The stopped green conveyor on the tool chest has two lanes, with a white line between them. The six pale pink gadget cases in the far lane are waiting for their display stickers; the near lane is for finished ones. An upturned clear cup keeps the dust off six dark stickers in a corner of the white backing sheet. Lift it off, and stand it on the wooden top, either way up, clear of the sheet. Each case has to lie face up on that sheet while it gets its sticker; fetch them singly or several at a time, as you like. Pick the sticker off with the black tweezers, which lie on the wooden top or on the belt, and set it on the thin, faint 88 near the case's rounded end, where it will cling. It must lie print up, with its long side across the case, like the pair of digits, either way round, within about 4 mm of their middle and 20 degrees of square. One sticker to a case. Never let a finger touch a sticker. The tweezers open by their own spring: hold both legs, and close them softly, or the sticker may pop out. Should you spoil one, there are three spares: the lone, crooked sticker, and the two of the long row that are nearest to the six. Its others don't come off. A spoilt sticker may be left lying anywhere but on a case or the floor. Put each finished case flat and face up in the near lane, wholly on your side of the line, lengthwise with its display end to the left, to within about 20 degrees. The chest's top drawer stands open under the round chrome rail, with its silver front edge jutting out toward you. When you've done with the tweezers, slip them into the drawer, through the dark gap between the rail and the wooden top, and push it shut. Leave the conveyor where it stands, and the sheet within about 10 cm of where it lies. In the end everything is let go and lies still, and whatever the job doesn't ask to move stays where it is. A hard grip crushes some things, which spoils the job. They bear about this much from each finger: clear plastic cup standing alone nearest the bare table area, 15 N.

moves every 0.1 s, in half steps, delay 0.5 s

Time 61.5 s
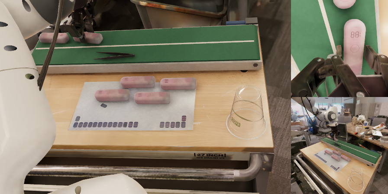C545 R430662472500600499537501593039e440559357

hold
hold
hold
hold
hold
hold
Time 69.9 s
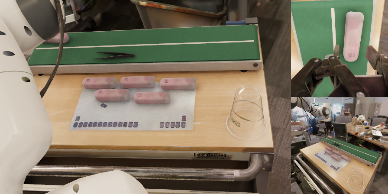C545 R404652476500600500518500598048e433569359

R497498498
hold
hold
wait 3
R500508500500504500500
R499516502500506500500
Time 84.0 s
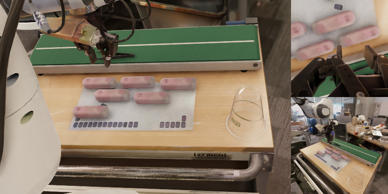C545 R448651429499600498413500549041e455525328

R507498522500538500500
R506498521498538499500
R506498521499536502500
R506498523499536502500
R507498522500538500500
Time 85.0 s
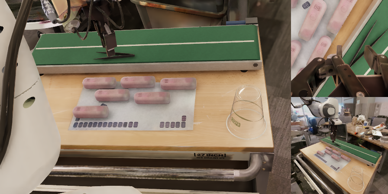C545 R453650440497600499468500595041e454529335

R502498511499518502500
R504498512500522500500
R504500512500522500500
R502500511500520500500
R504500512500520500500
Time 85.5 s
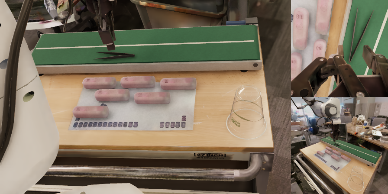C545 R454649445497600500498500600036e453531337

R500498507500510500500
R496500502
hold
hold
hold
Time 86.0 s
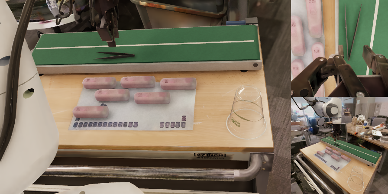C545 R456649448497600501518500598036e452532339

hold
R498512499500500500495
R500524500500500500495
R499538502500500500491
R498538503500500500495
R498528503
R498520503
R499516502
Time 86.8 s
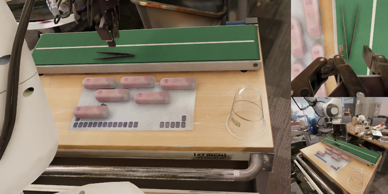C545 R455651448497600500518501598031e452534340

R499516502
R499516502
R499508502
R500508500
R500510500
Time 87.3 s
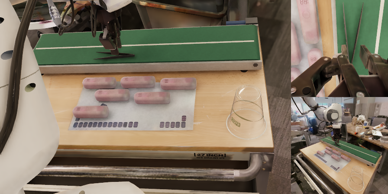C545 R455659448497600500518501598026e451536343

R499512502
R499508502
R499502502
R499500502502500501487
R499500502502500501487
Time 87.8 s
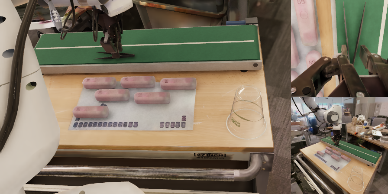C545 R455662448497600500518501598026e451538344

R498500499502500501489
hold
hold
hold
hold
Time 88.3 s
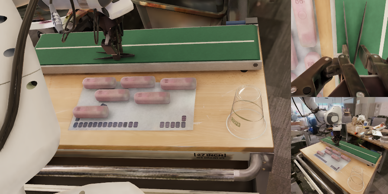C545 R455663448497600500518500598014e451538344

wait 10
R500486500
R503472499498498499500
R511454495497490498500
R519446493498484496500
R532456485500478493500
R542468477499470490500
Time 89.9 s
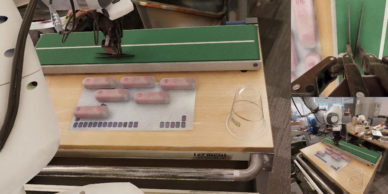C545 R455661448496600501518500598013e452536343

R550484468499468490500
R553490468501466491500
R553494463501464491500
R552496462501466491500
R549494463504466491500
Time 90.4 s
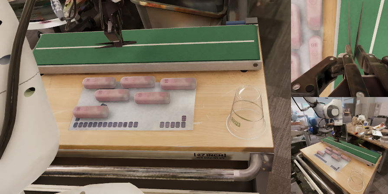C545 R462650445502600500497500600013e454531337

R549494463504464491500
R546494461504464491500
R546494463504466491500
R546494461506466492500
R543494457506466492500
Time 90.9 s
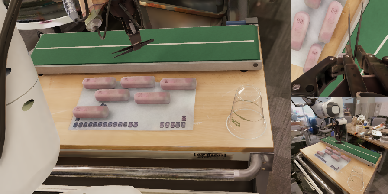C545 R474649437508600503467500594013e457526331

R542494456506464494500
R541494457506464494500
R539500459506466494500
R535504458507466493500
R527520463509464494500
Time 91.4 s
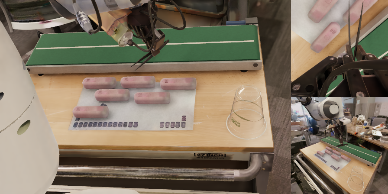C545 R486647426514598511438500578013e461521321

R524532463509464497500
R518548469508466498500
R513548477508470498500
R508536488506480499500
R507528490504484498500
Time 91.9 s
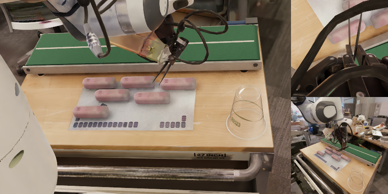C545 R495648416514597522415500552013e464518313

R506522492504484498500
R506526487504486501500
R506524492504488501500
R504514498503492499500
R501512498503494499500
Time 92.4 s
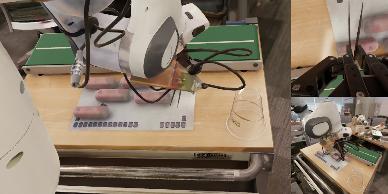C545 R499657409509595530404500530013e466518315

R501514498502492501500
R505514496502492501500
R504514498501492498500
R500512500
R500508500
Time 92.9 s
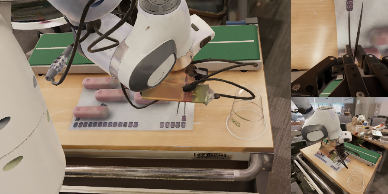C545 R500662406506594534402500519013e468520317

hold
hold
R498500503
hold
hold
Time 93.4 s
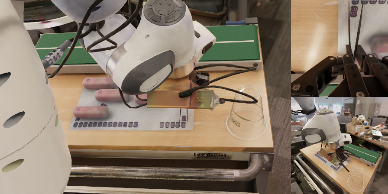C545 R500665405506594535401500515013e469521319

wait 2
R500504507
R499504512
R501506517502498501500
R502504518
R504506515
R501506510
R499506504
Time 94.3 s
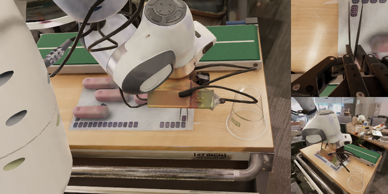C545 R500665407505594535401500515013e470521320

R501502503
hold
R501502498
hold
hold
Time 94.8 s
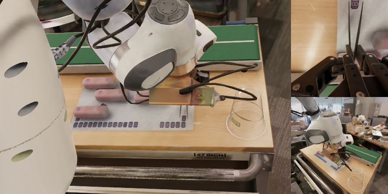C545 R500667410504593535401499514013e471523322

R500500500500500500495
R500500500500500500495
hold
R501502498
R501498498
R500494500
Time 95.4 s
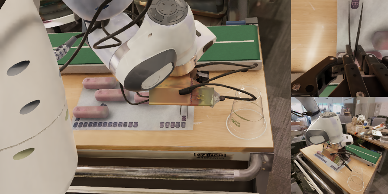C545 R500667410504593535401499514013e472523323

R500490500
R498484499
R499486497
R498488499
R498496499
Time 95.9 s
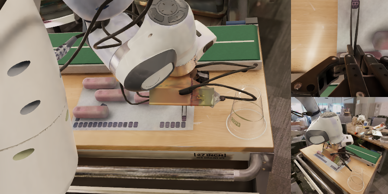C545 R500667410504593536401499514009e471523322

hold
hold
hold
hold
R498486503
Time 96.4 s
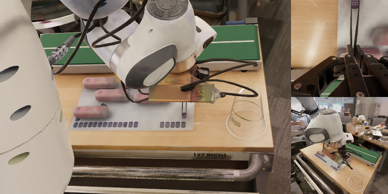C545 R500664410504593536401499514009e470521321

R496476507
R491468518
R489470527500502500500
R485480540503504499500
R482488548
R481498550
R485502548501502498500
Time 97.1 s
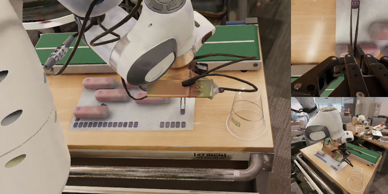C545 R499659413504593536401499514009e468521320

R489504534
R492504526
R493504524503502499500
R493502524
R494504520
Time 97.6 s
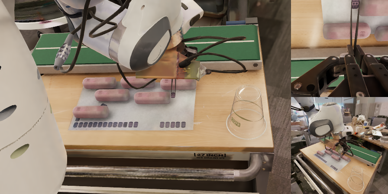C545 R495656423505593537401499516009e466521321

R496502517
R497504515
R496508514
R496508514
R498506513
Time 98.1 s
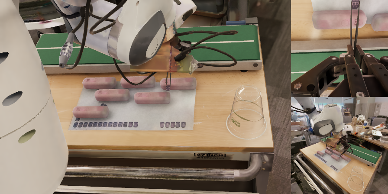C545 R492657429506592539401499517009e465523325

R500502507
R501502503
hold
hold
R501504510
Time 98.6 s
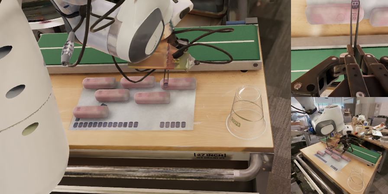C545 R491658432506592539401499517009e465525327

R502506518
R504508527
R504508527502502501500
R502508523
R501508517
R501506510
R502506504
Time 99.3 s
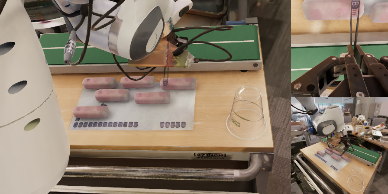C545 R491659436506592539402499517009e465526330

hold
hold
R499502502501500498508
R499502502501500498508
R500500500500500500507
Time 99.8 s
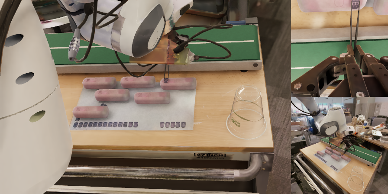C545 R492660438506592539402499518009e465528332

R501496498
R502490494
R498488489
R498490484
R499492483
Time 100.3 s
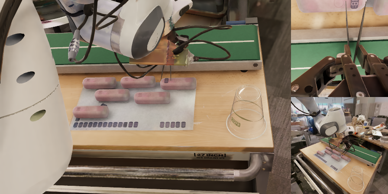C545 R492660438507592539402499518017e465528332

R501494484
R499494490
R499494490
R499494490
R498496492
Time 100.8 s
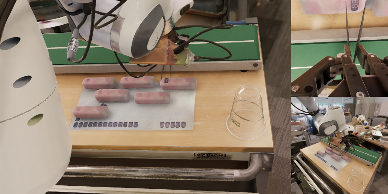C545 R492658436506592539402499518017e465526330

R498498496
hold
hold
hold
R496498495500492500500
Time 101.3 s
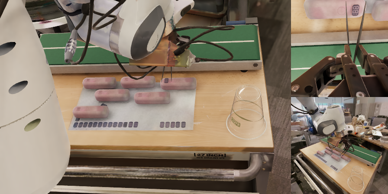C545 R492657434506592539402499518017e465525328

R495498489500484500500
R493496481500476500500
R491496477500468500500
R487498472502464501500
R490498472501464503500
R489498469501464503500
R486496471500464500500
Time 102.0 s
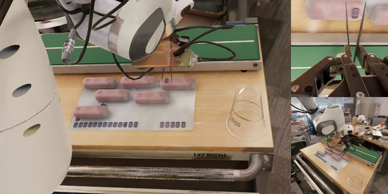C545 R491657431501592540400500503017e468524326

R486498467500464500500
R487498465500464500500
R493496464501464503500
R493496464501464503500
R492498461500464500500
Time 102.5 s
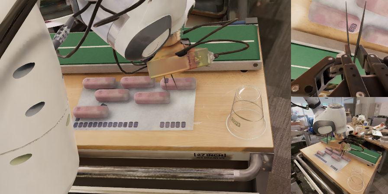C545 R488657425489592539404500472017e472522321

R491498460500464500500
R492498458500464500500
R496498459499464502500
R497502457499464502500
R497504457500464500500
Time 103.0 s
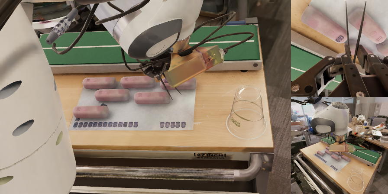C545 R486657416476591533419500441017e472520316

R498508460500464500500
R498514460500464500500
R499518461499464502500
R501520467500468500500
R502514479498480499500
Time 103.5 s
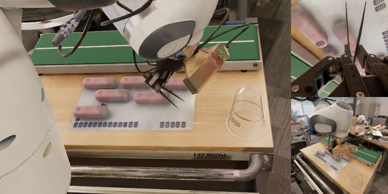C545 R484658405466591523444500417017e472519313

R501510484498484499500
R501510481499482502500
R502510482499484502500
R504510486500488500500
R503506492498492499500
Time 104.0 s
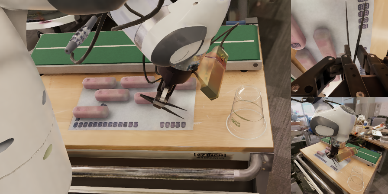C545 R483662396461591512471500404017e473519313

R501506491498490499500
R502508487500488500500
R502508487499488502500
R501504491499494502500
hold
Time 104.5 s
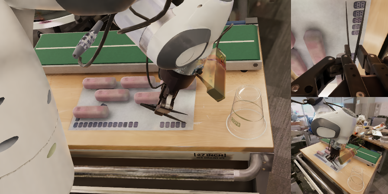C545 R483664393460591507482500402017e475519313

hold
hold
hold
R494502498
R489504498
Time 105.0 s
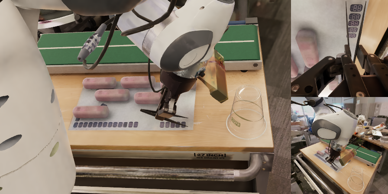C545 R484665391459591504489500401017e475520314

R486508496
R488508497
R494508498
R497506501
R499504502
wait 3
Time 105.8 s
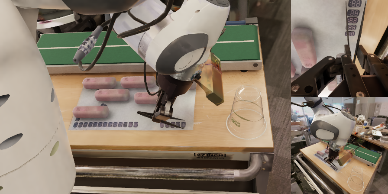C545 R481666390459591504489499401017e475520314

R499502502500500500495
R500502500500500500495
hold
R502502501
R502498501
R500494500
R500490500
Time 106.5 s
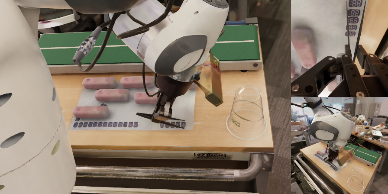C545 R481667390459591504489500401012e475520314

R499484497
R499484497
R499488497
R501494496
R501498496
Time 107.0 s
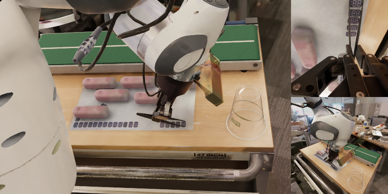C545 R481666390459591504489500401012e475520314

R501498496
R499498497
R501496498
hold
hold
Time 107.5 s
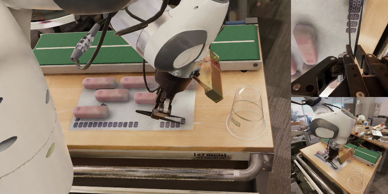C545 R481664390459591504489500401012e474519313

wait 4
R498490503
R494478508
R483468518
R476468525
R469480535499502502500
R466488540
R462498547
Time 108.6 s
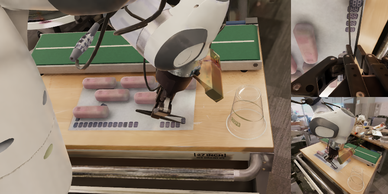C545 R480661391459591504489500401012e472519312

R461502548501502503500
R465504549
R469502542
R477500530
R482502524500502500500
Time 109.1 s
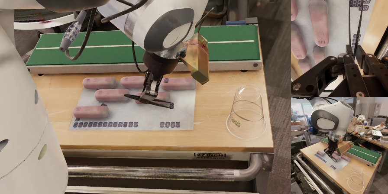C545 R472657401458591504488499401012e471519313

R483504522
R483506522
R486504517
R491502513
R489504512
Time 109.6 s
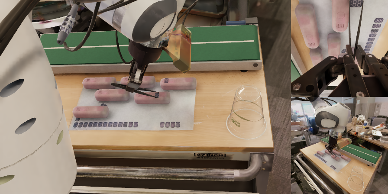C545 R465657409457590505487499401012e472521318

R488508514
R491508513499502502500
R492506512
R496502507
R495502504
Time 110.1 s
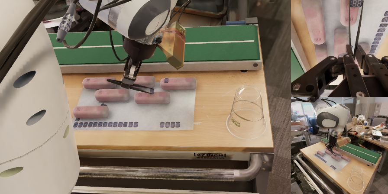C545 R462657413457590505487499401012e473522320

hold
hold
hold
R492504502
R484504502
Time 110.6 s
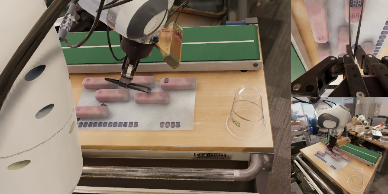C545 R461658414457590505486499401012e473523322

R477506499
R473508497
R478508497
R486506500
R494504501
R497506501
R497504501
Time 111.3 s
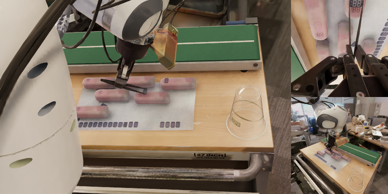C545 R457659414457590505486498401012e473523322

hold
R499500502503500499505
R500500500503500499505
R498498499
R501496498
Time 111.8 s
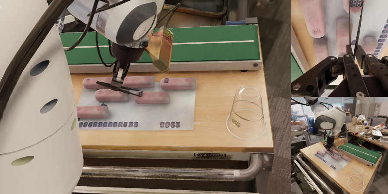C545 R455660414457590505486499401012e472523323

R504492501
R507490500
R512488501
R516488501
R515492503
